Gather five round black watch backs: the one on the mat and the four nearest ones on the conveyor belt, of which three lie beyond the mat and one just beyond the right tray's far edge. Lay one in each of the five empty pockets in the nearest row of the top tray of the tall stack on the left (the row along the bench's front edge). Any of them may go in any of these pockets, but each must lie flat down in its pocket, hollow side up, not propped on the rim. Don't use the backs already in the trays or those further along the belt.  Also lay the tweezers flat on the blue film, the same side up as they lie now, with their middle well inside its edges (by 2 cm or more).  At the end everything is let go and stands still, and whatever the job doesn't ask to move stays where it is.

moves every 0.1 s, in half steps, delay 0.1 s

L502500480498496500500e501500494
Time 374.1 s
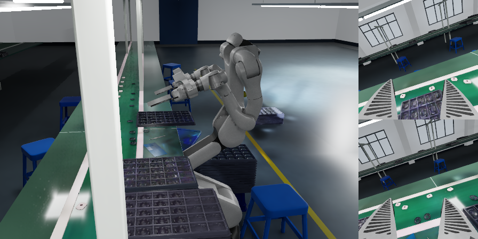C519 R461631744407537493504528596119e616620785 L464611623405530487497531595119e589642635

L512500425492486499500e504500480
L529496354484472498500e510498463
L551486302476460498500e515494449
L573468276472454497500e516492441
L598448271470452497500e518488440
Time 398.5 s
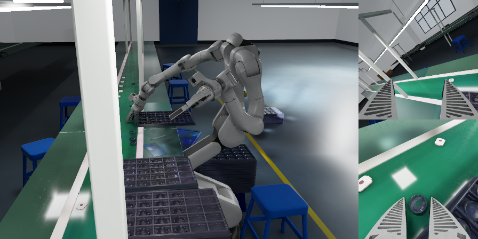C519 R403708825454582534558499581059e522602796 L500592544434515426447560560119e596638614

hold
hold
R500500500500500500477
R500500500500500500477
R500500500500500500490
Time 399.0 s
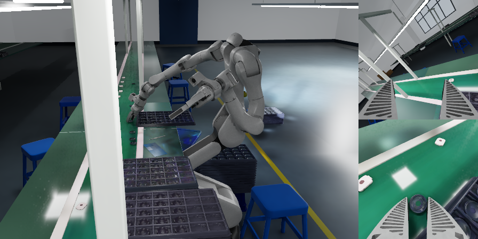C519 R403708825454582534558499581041e522602796 L500592544434515426447560560119e596638614

hold
R500486500
R500474500
R501452488500496500506
R506438477498492500500
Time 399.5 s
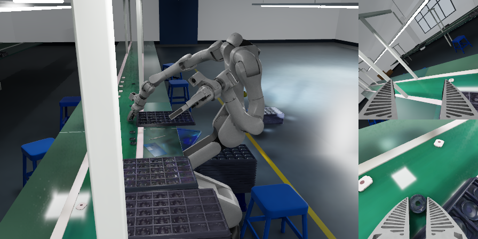C519 R404706825455582534558498582041e523600798 L500592544434515426447559560119e596638614

R521430448498482502500
R534430427500474502500
R540430420500470500500
R540428422500470500500
R540430420502470500500
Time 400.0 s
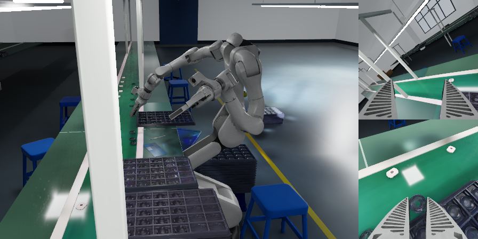C519 R412691808449583524541499591041e533591810 L500592544434515426447560560119e596638614

R540430420502470500500
R523454452500482502500
R505480488
R496494500
R494496497
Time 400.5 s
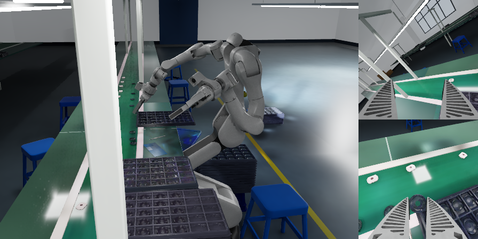C519 R419681795446583516526498596041e540584815 L500592544434515426447560560119e596638614

R496496498
R496496498
R496496500
R496496500
R498496500
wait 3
R496504479500496500500e492504495
R488512420498480500500e479512488
R487524336494460499500e460520476
R499534253490440497500e442528462
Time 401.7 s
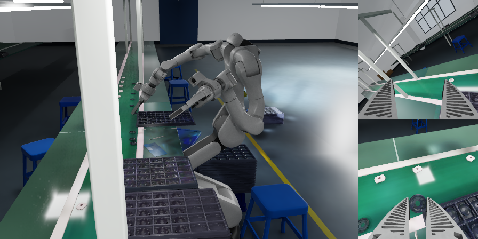C519 R416681785444582510517499599041e537586814 L500592544434515426447560560119e596638614

R522532191490424497500e427534448
R523518297494450499500e454522463
R551516278494444499500e450522455
R595518206494418499500e431528433
R583510277494440497500e447520446
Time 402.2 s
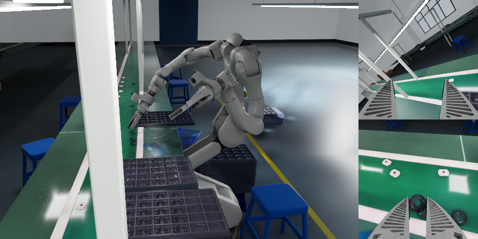C519 R423686723448582475463505593041e524592804 L500592544434515426447560560119e596638614

R608502290498438498500e448516438
R665506248500414502500e436518415
R632502313498438500500e454514437
R641498344502440500500e459508431
R686504334506422505500e451508411
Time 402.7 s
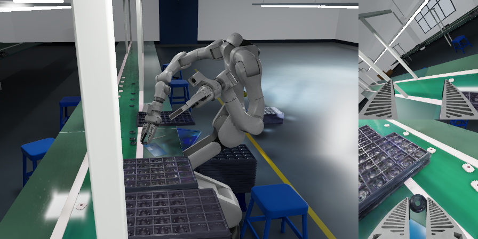C519 R453687669470581449418506557041e511596787 L500592544434515426447560560119e596638614

R726504332508412505500e450506396
R699502380509424507500e462500404
R665504418509438507500e470498417
R622504452508454505500e482496438
R575504478506472503500e490498463
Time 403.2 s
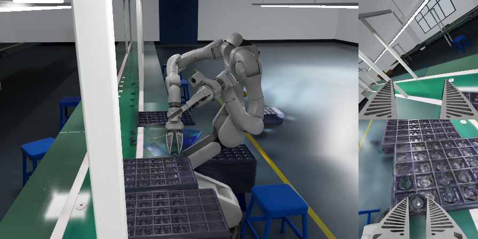C519 R498687639500583445400499499041e502597767 L500592544434515426447559560119e596638614

R533506495502488500500e497498486
R512506503
R504504502
R504504502
R504504502
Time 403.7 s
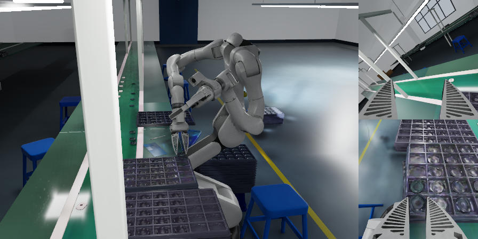C519 R505688637504584446401498490041e500597763 L500592544434515426447559560119e596638614

R504504502
R502502502
hold
R502506500
R502510500
R502512500
R504512500
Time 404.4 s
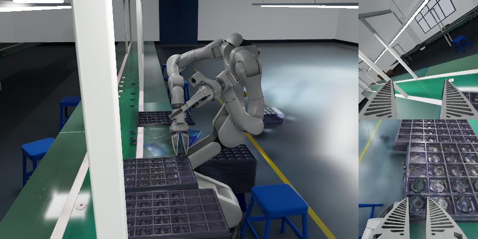C519 R505689638504584446401498490041e501597763 L500592544434515426447559560119e596638614

R504512500
R504512500
R504512500
R502512500
R502512500
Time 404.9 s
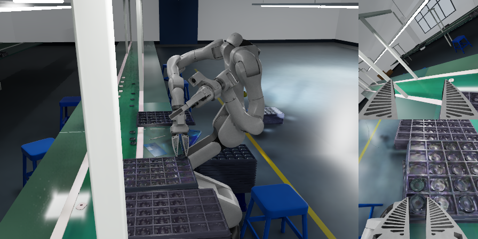C519 R505691638504584446401498490041e501598763 L500592544434515426447559560119e596638614

R502512500
R504512500
R504512500
R504512500
R502508500
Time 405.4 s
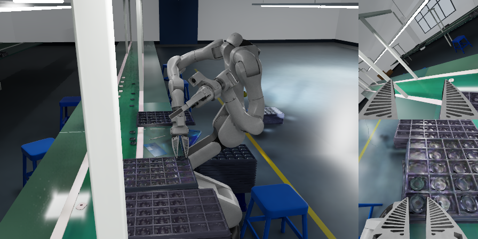C519 R505693638504584446401498490041e502599763 L500592544434515426447559560119e596638614

R502506500
R502504500
R504504500
R504504500
R504502500
hold
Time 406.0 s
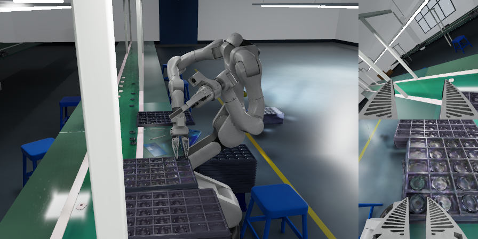C519 R505694638504584446401499490041e502599762 L500592544434515426447559560119e596638614

hold
hold
R500500500502502500514
R500500500502502500506
hold
hold
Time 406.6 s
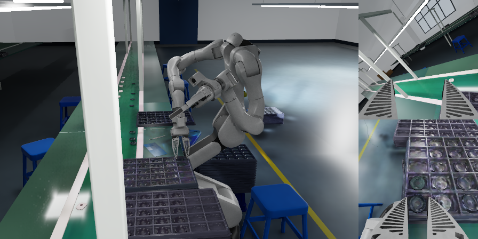C519 R506694638504584447400498490048e502599762 L500592544434515426447559560119e596638614

R498482500
R498468500
R489450509500502502513
R482440520500506502513
R461436548502514502509
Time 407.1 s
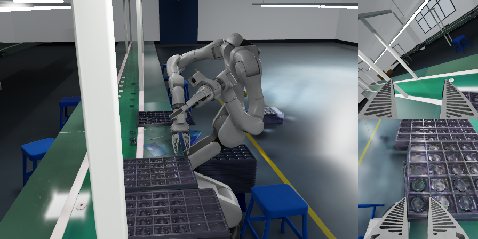C519 R506687639504584446400500492054e501597764 L500592544434515426447559560119e596638614

R444436573502522500500
R458462552502516502500
R480488522502506502500
R498498504
R498498500
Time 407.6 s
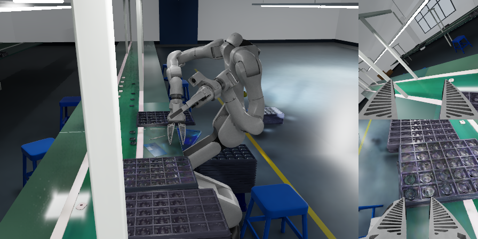C519 R498678648499585447400500502059e501592772 L500592544434515426447559560119e596638614

R496498500
R496498502
R496498500
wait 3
R480500502500506500500e504504504
R420502512498520500500e511514513
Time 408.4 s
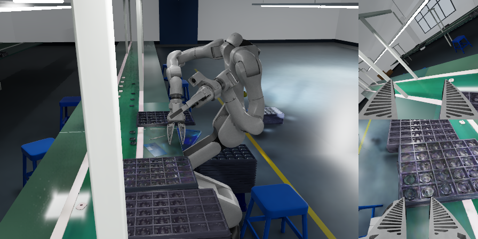C519 R496677648498585447400499503059e502593773 L500592544434515426447559560119e596638614

R345512540496542500500e523530527
R281530592498562498500e536542538
R250554663503578494500e546548545
R252580742507588491500e555548552
R363568675507554491500e539532536
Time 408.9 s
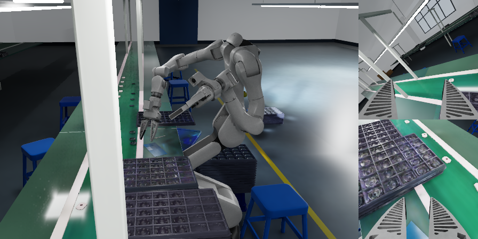C519 R447680669473583452413501549059e507599779 L500592544434515426447559560119e596638614

R396580710509554489500e540528536
R379582793509572489500e551528548
R428574732511552491500e540520538
R474576731511546489500e539516534
R477562767511554489500e540512536
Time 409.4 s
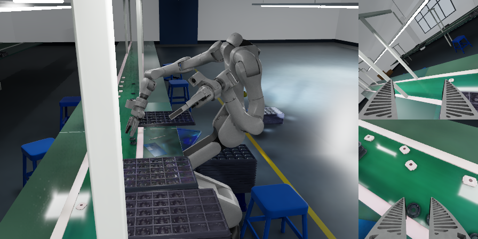C519 R417694724460588474447502585059e517605789 L500592544434515426447559560119e596638614

R495554701511538489500e530508525
R517544647509528491500e522506518
R511526612504522496500e518504516
R513522574504512496500e515504512
R510514521
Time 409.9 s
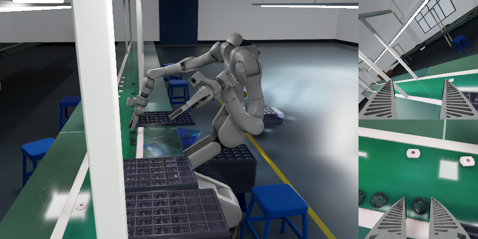C519 R415703767461592491474498597059e523606794 L500592544434515426447559560119e596638614

R504506504
R502504502
R502504502
R502504504
R502504502
hold
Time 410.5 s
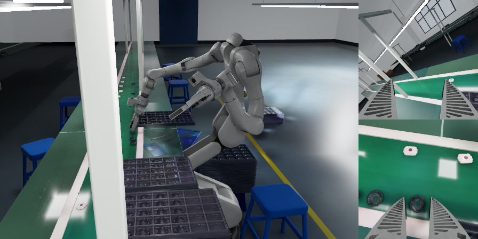C519 R415704767461592491474498597059e523606794 L500592544434515426447559560119e596638614

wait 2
R502504500
R502508500
R502510500
R500510498
R500508496
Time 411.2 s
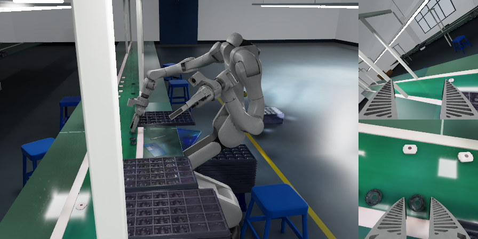C519 R416705768461592492474498597059e523607794 L500592544434515426447559560119e596638614

R500508496
R500510498
R500512498
R500510498
R500510498
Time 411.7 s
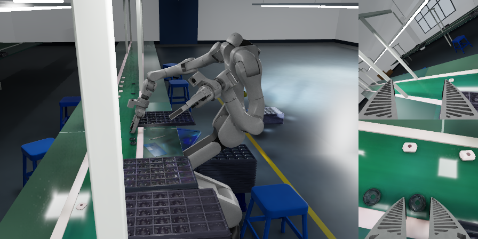C519 R416707767461592492474498597059e524607793 L500592544434515426447559560119e596638614

R498508498
R498506498
R498502498
R498502498
hold
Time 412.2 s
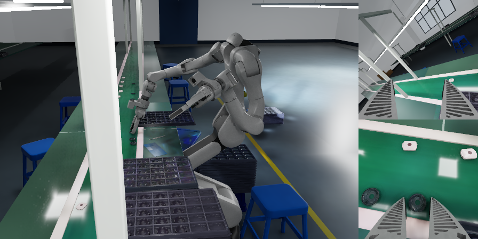C519 R416709767461592491474498597059e524608793 L500592544434515426447559560119e596638614

hold
hold
R500504498
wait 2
R500502500
R500504500
hold
R500500500
hold
R500498500
R502496500
R502496500
R502496500
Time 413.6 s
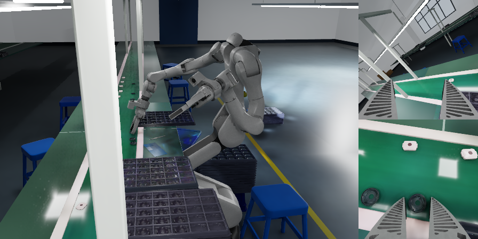C519 R416709767461592491474498597059e524608793 L500592544434515426447559560119e596638614

hold
hold
R500498498500500500477
R500498498500500500477
R500498500500500500489
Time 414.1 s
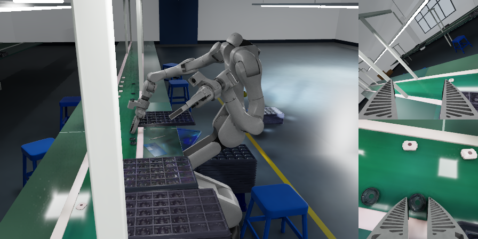C519 R416709767461592492474498597044e524608793 L500592544434515426447559560119e596638614

hold
R500486500
R500472498
R505454490500498500506
R508440481500494500500
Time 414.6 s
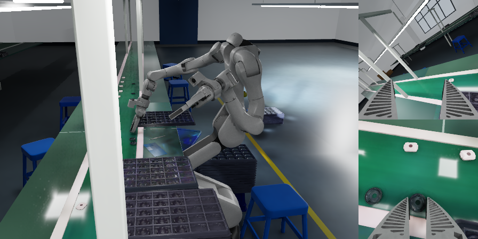C519 R417705767461592491474498597041e524607794 L500592544434515426447559560119e596638614

R523434454500486502500
R535434431500482502500
R546440420500480500500
R549442419500478500500
R529466453500486500500e499478514
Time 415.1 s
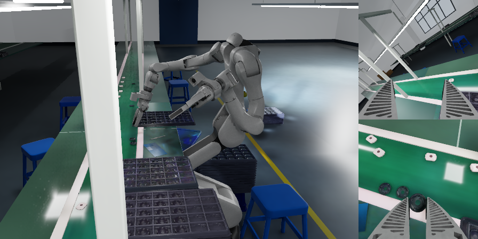C519 R425689751462592485461499592041e525603798 L500592544434515426447559560119e596638614

R509488487e499482512
R487488505
R490492501
R496498500
hold
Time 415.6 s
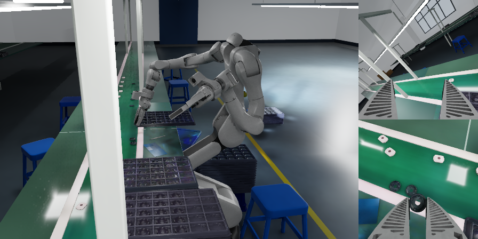C519 R428687748463592484458499591041e525601800 L500592544434515426447559560119e596638614

hold
hold
R500502484e496502496
R502506442494494499500e486508482
R506508380488484499500e473516465
R514510323482476496500e458520443
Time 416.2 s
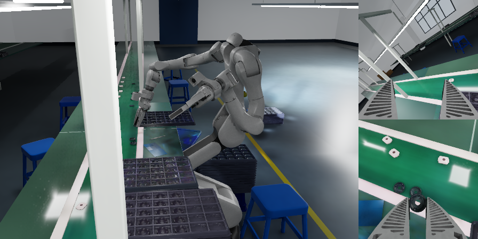C519 R429688740464591481455501589041e523601797 L500592544434515426447559560119e596638614

R523502275478470496500e445518426
R539488237478464498500e437514407
R561474215480458500500e435506393
R588464208482452500500e434494381
R614456216484446500500e439480371
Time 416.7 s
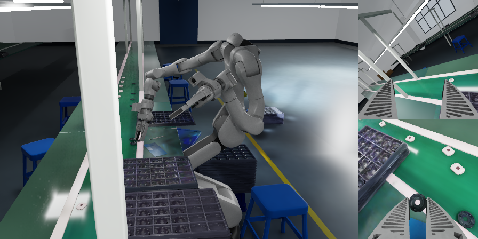C519 R443689680478588457430517570041e511605777 L500592544434515426447559560119e596638614

R636454235489444505500e445468366
R646460270495444510500e457458367
R657470305499442512500e469450370
R650482347502444516500e480446377
R635494383506450519500e492444387
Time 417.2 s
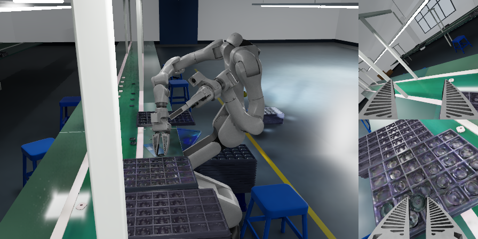C519 R481684624499586448405516528041e500597746 L500592544434515426447559560119e596638614

R613504417508456519500e500446400
R594510443510460519500e505450412
R570512463508468517500e509458431
R547508477507476513500e509470451
R526504487503486508500e507482471
